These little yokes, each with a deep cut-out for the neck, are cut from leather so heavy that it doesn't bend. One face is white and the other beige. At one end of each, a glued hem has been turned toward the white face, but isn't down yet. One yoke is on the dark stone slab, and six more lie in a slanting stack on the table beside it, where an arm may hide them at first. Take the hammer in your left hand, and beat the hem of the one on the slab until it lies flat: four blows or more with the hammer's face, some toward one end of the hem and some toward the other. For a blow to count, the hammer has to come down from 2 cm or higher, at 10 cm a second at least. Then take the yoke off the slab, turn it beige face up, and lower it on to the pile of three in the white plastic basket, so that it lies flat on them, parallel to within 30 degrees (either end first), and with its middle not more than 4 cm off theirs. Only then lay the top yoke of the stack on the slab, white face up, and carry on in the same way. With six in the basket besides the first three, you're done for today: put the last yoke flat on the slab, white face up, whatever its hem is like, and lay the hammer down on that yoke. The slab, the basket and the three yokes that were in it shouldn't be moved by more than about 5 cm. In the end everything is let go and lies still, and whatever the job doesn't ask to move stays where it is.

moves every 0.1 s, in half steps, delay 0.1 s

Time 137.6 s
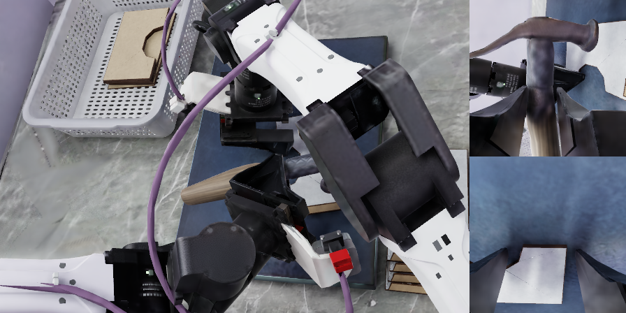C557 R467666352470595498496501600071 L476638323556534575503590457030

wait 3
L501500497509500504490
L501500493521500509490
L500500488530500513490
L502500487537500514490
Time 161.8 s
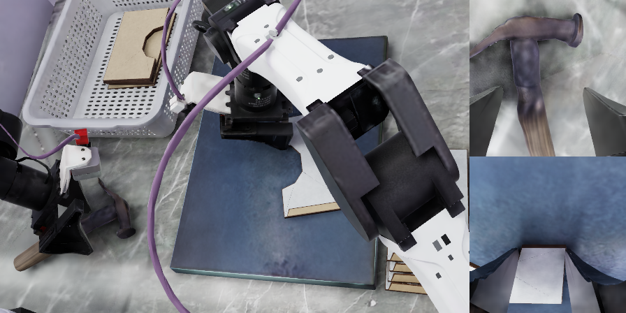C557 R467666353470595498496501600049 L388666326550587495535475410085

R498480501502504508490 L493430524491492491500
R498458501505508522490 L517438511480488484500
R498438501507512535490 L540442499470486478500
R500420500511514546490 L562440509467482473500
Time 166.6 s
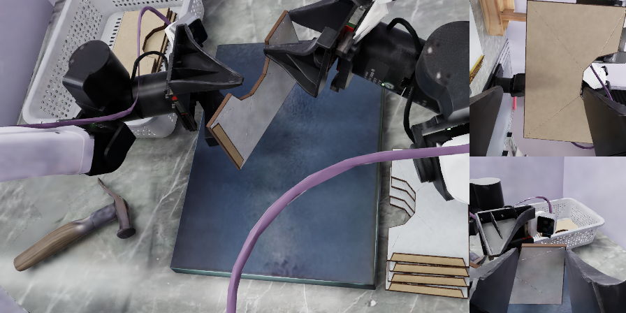C557 R481604350419474553554501584049 L469624343600500502500400509085

L502484504511496494500
L498486501509498495500
L499490498
L499494498
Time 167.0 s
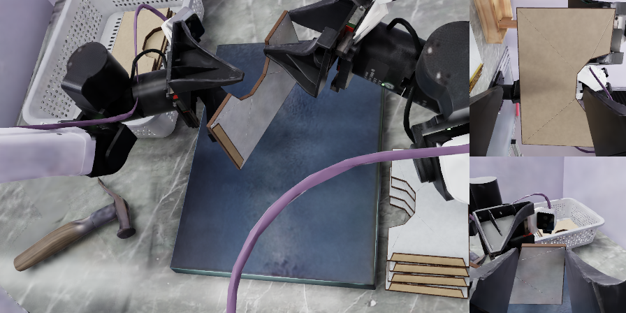C557 R481604350419474553554501584049 L469622343600497504497400504085

L499496498
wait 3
L505496497497504499500
L512496498496506497500
L518494495496506497500
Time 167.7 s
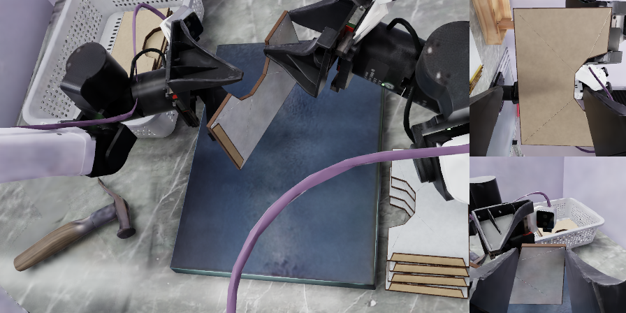C557 R481604350419474553554501584049 L470622343600497504497400504085

L521494493
L522496495
L523498497
L519498501
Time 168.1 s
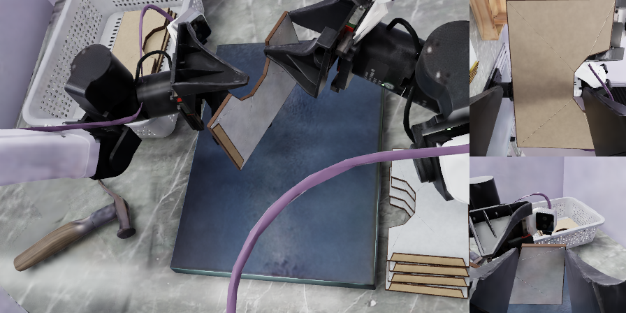C557 R481604350419474553554501584049 L472622340600497501496400505085

L520498503
L521498505
L519498506
L514498508
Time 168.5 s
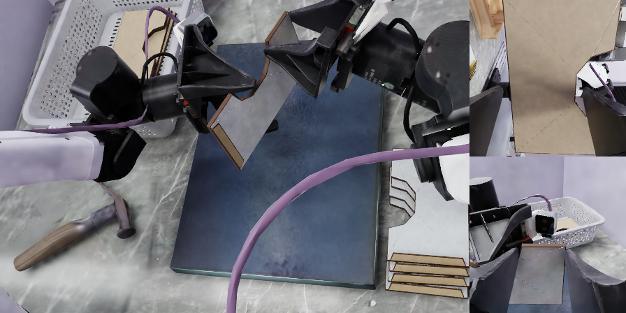C557 R481604350419474553554501584049 L474621339600496501496400505085

L510498510
L507498512
L507498512
L507498512
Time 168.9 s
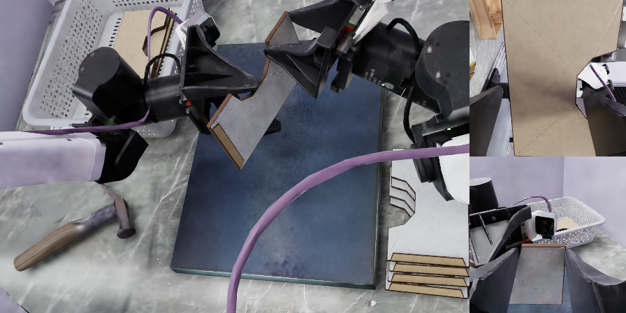C557 R481604350419474553554501584049 L474621339600496501496400505085

L506498511
L505500509
L503506505
L502508504
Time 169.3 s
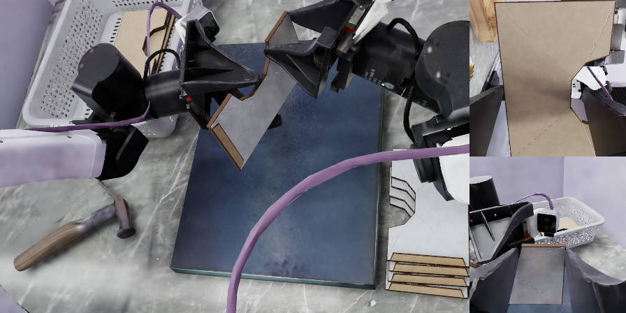C557 R481604350419474553554501584049 L475620340600496502496400504085

L501504502
hold
hold
hold
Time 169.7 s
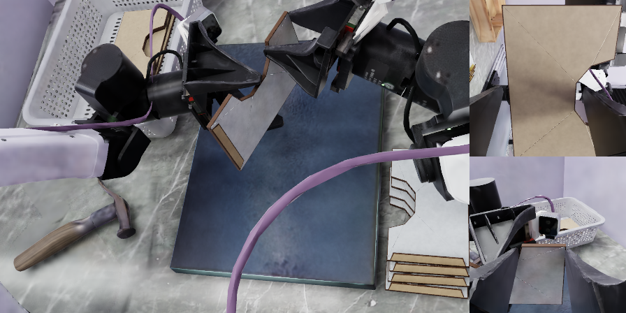C557 R481604350419474553554501584049 L475621340600496502496400505085

L500498500500500500460
L500500500500500500460
L499500498500500500460
L499500498500500500460
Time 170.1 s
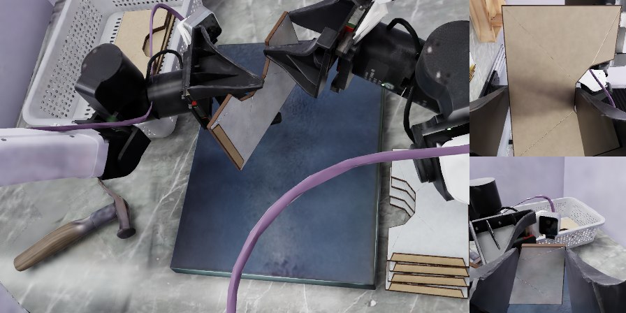C557 R481604350419474553554501584049 L475621340600496502496400505067

L500500500500500500460
L499500498500500500460
hold
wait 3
R500498500500500500514
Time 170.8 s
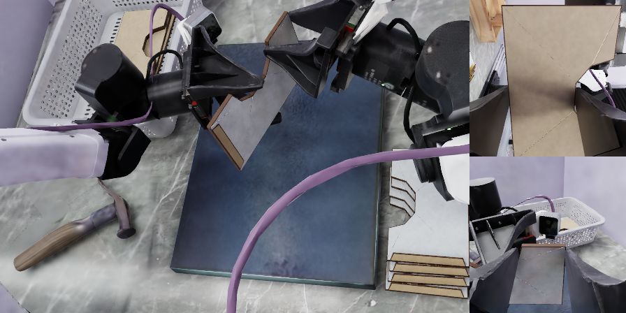C557 R481604350419474553554501584049 L475621340600496502496400505067

R500498500500500500513
R500498500500500500513
hold
R501504502
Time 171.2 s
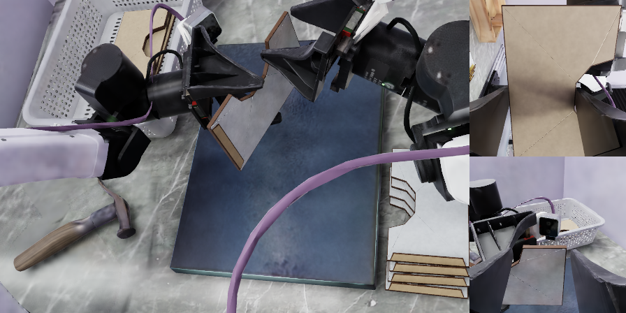C557 R481604349419474552554500584061 L475621340600496502496400505067

R501504502
R501504502
R512504493499500498500
R525504484498500496500
R538514474494496485500 L485502510500498504490
R546526468489494476500 L470502521502498508490
R537546471484490466500 L450506541508496519490
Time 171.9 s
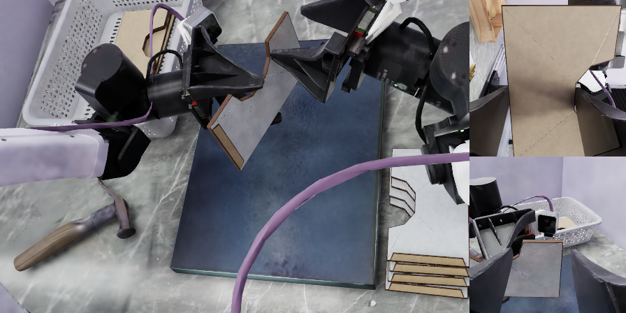C557 R486602347418476552555497584061 L475622341600497502497400506067

R526572477477488458500 L433504557513494527490
R512580484475488463500 L437494552516496525490
R510582490474488462500 L438492550518498529490
R513572491477488462500 L437502543516502534490
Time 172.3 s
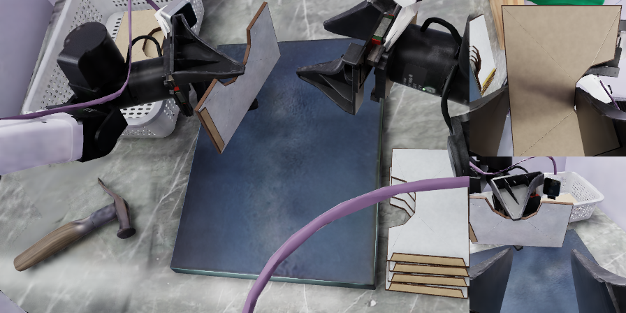C557 R489610344414495550550495586061 L466623351599509509509400501067

R514556492483488464500 L441510539512502534490
R517556489484488463500 L432512542513502536490
R516562484482486462500 L426514540511500537490
R515560482481488465500 L434512534512502534490
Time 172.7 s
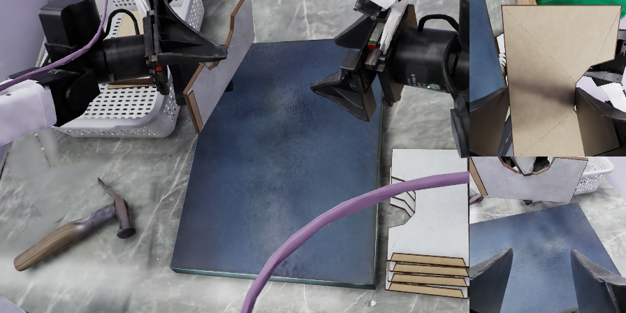C557 R492617344413513547547492588061 L458624359596525512526403494067

R518564479480488463500 L431516540511500537490
R521574480477488462500 L428528544508498539490
R521572484478490464500 L435534540504498537490
R521578484477490462500 L428538544503496539490
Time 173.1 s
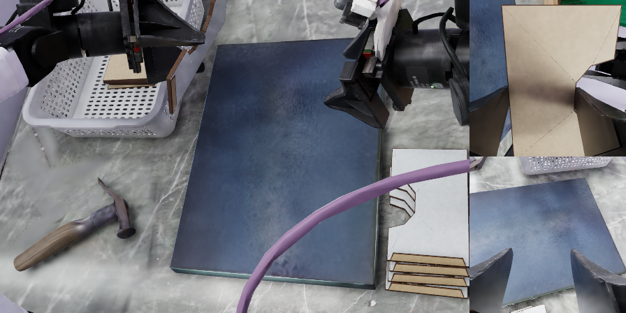C557 R494623342414531542540489591061 L449623368590539519541410486067

R522578481476490461500 L425538543503496539490
R518568483478490464500 L433528541503498535490
R520568482480490463500 L428526544506498536490
R518570479479488461500 L425528546505498538490
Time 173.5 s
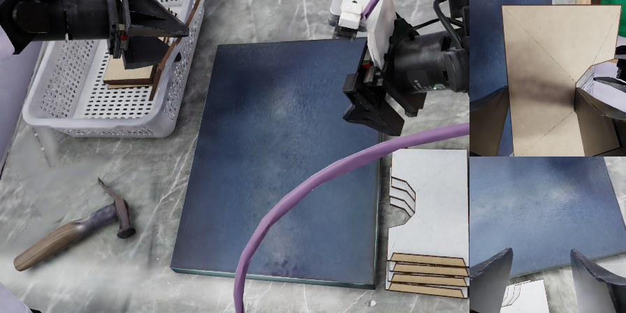C557 R498631341420548537536490593061 L441627376581553524557420483067

R514562479481488465500 L431524540505498534490
R515562481480488463500 L428524544506496536490
R516564480479488461500 L424526544505496538490
R515556481481490465500 L432522542505496534490
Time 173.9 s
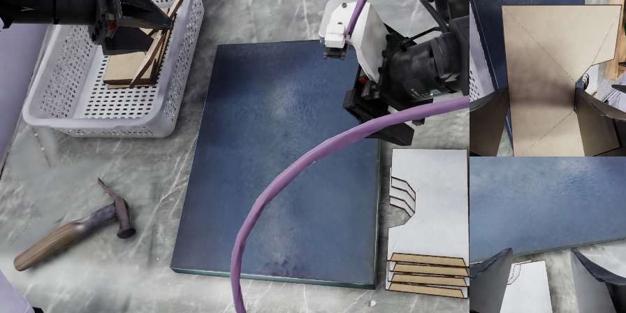C557 R501639340429563530530490595061 L432629385570564531571432480067

R516560480480488463500 L427522546506496536490
R520560478479488461500 L423524547506494536490
R518554483481490465500 L428522544505494534490
R517558481480490463500 L425522546506494536490
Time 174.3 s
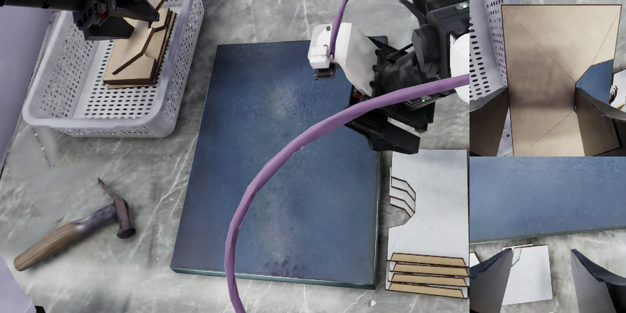C557 R503646338440577522524492597061 L423630394557573538582447479067

R519558481479490461500 L421522548507494537490
R518552483481490465500 L428520544505496534490
R516554484480490463500 L423522547506494536490
R516554484480490463500 L418524547507492537490
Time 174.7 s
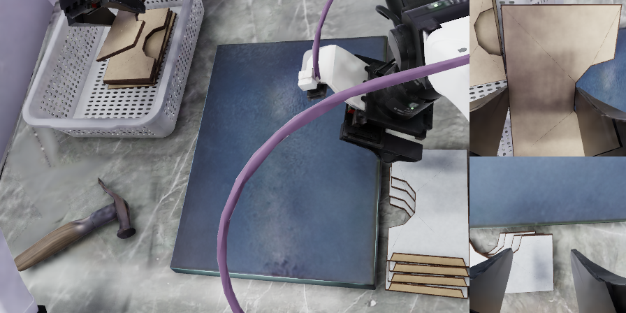C557 R506654336453587514520495598061 L414632403543579544590462479067

R511548487482490467500 L424522541505494534490
R508550486483492473500 L426522540505494534490
R507546487486494478500 L431522536504494532490
R506544490488496482500 L437522530503494530490
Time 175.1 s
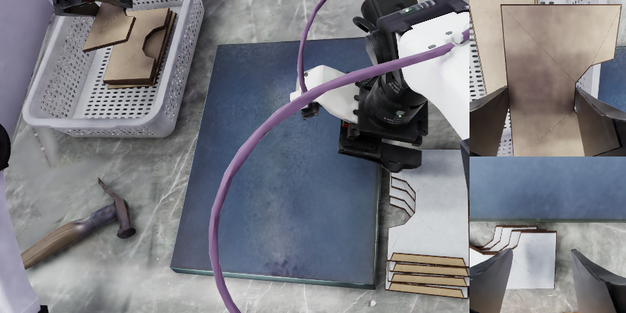C557 R507660336465593508516498599061 L406634411528581551596479480067

R501540490490496485500 L444522523503496526490
R500532491491496491500 L457516512501496518490
R500524491493498495500 L463518507499498514490
R500518491492498498500 L470520507500498512490
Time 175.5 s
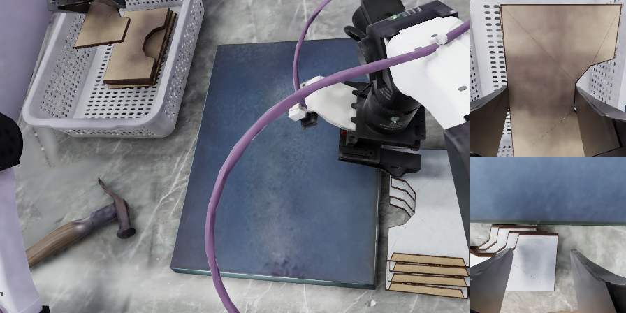C557 R508663336469595506514498599061 L401636414519583553598489482067

R499518489492498498500 L473524508501498511490
R498518488492498498500 L475530509500498509490
R498518488492498498500 L475526509502498508490
R498516488492498498500 L478502514509498509490
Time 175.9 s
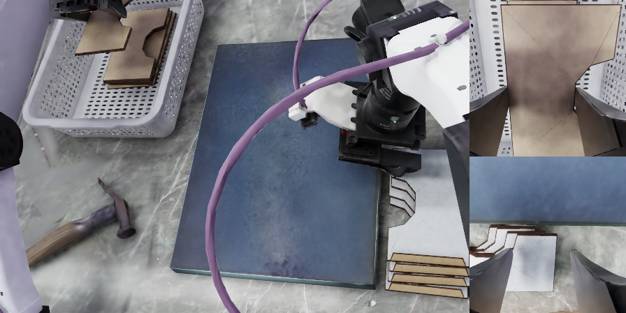C557 R508664336469595506514498599061 L399643413514585550598493483067

R499512489493498499500 L480494518511498508490
R500506491 L483482514512500505490
R501500493 L486468512513500502490
R501498493 L489468508510500501490
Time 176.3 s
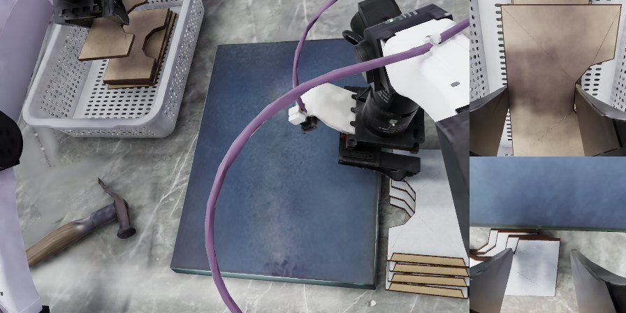C557 R508665335470595504514500599061 L398646415511585551599497484067

R500498496 L491464505509502500490
L491464505509502500490
L491464505509502500490
L491464505509500500490
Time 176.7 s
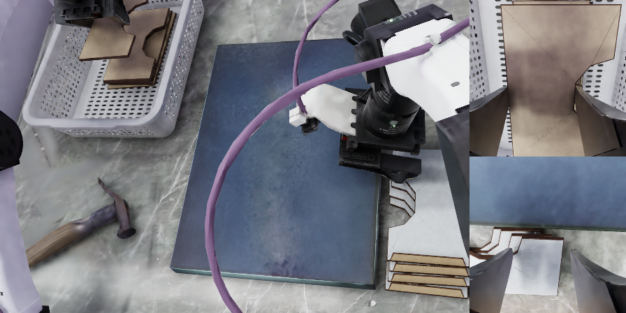C557 R508665334470595502513502599061 L398646415511585551599497483067

L491466505509500500490
L493476504506500499490
L495490503
L498504501
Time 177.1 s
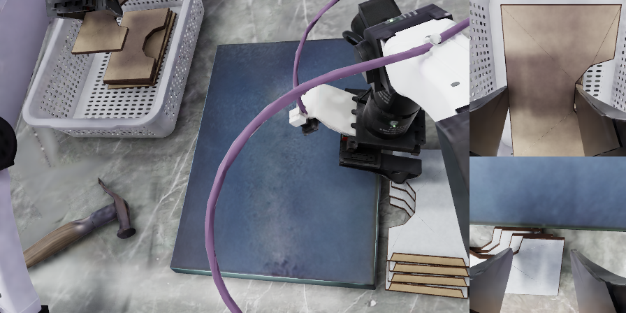C557 R508665334470595502513502599061 L396641416511583555599498483067

L502512499
L504512498
L504512498
L504512498
L504512498
L504510498
L504510498
L504510498
R499504503502504499500 L503530501
R500508504502508499500 L504550503
R500512504502508499500 L504576507
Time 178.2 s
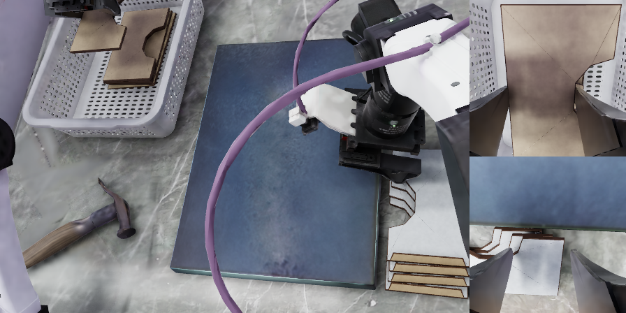C557 R508665334470595503513502599061 L396644416512583554598497483067

R500516504500506500500 L503576510
R501518502 L503556519506498499490
R501520497 L504540525511498499490
R503520496 L504530525511498499490
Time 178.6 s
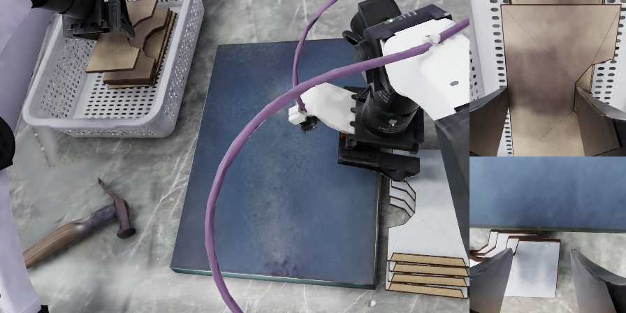C557 R507666335470595503514501599061 L396656415511585551598497483067

R502518495 L504528520509500500490
R503518494 L503526514
R504520491497506499500 L503526510
R505522488496506497500 L502526508
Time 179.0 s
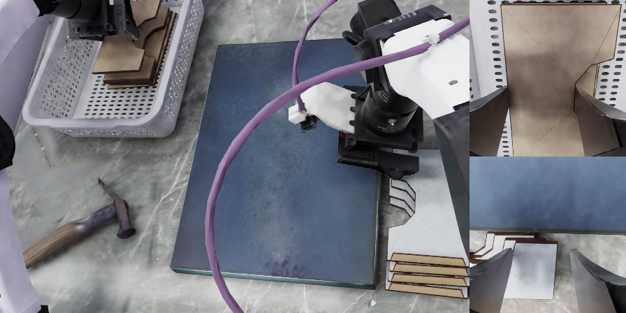C557 R507666336469595505514500599061 L397659417512583554598497483067

R504524486496506497500 L501528506
R506524485495504498500 L500532504
R505524484495504498500 L501538502
R506524485495504498500 L503538501
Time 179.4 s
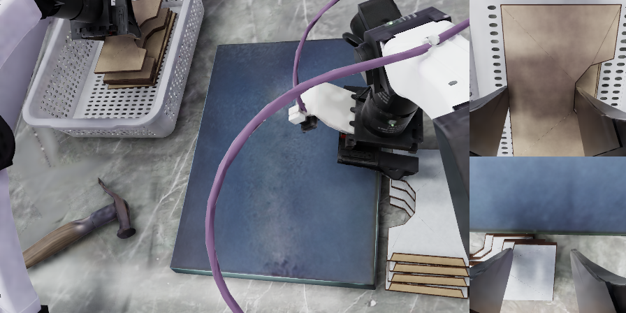C557 R507667336469595505514499599061 L397660418512582555598497483067

R506524485495504498500 L503532501
R506522485495504498500 L501528502
R506522485495504498500 L500528500
R506520485495504498500 L501530497
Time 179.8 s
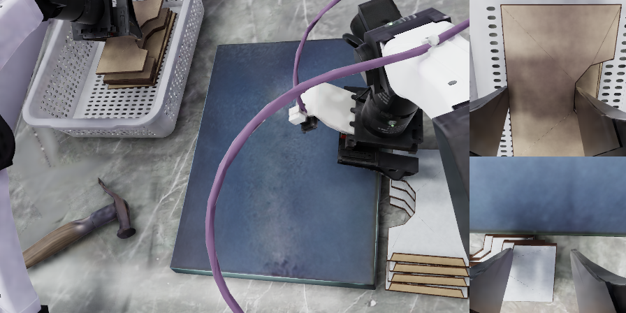C557 R507667336469595505514499599061 L397660419512582556598498483067

R504518486496504497500 L501528497
R504518486496504497500 L500520496
R504516486496504497500 L499508498
R504518486494504497500
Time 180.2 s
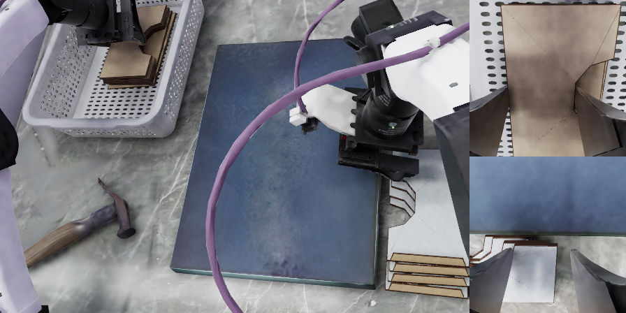C557 R507667336469595506515499599061 L397664418512583554598497483067

R504518486494502497500
R504518486494502497500
R504518486494502497500
R504518486494502497500
R504518486494502497500
R504518486494502497500
R504516491494502497500
R505514493494502497500
R505502493494502497500
R505490493494502497500
R503480489494502497500
R504470486494502497500
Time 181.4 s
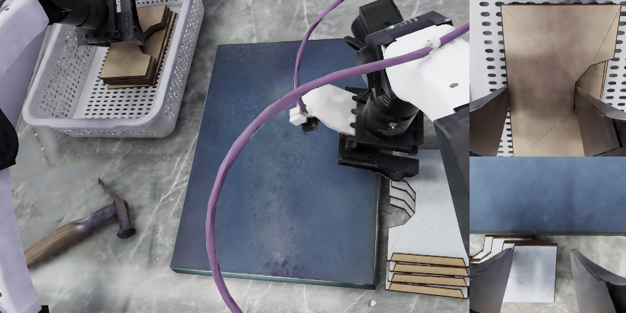C557 R507667336469595506516499599061 L397664418512583554598497483067

R503476489
R500482500
R499484507
R499484510
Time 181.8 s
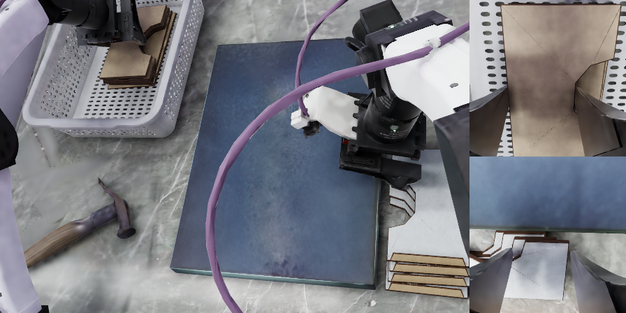C557 R508667333470595502516503599061 L397664418512583554598497483067

R499484510
R499484510
R499484510
R499484510
R499484510
R499484510
R499488507
R501492502
R502496499
